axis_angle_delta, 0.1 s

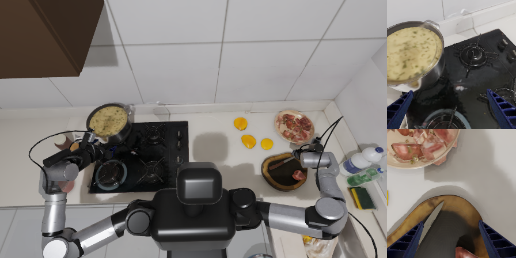R 297 -624 122, 44 -31 -84, -56 -83 1, 77. L 346 423 282, 75 -29 -59, -37 -93 -2, 103. Camera -128 -6 1214, 50 -1 -86, -3 -100 -1

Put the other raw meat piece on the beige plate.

right position: -6.1 1.7 0.4; rotation: 0.55 0.73 0.41 5.1; gripper: 9.2
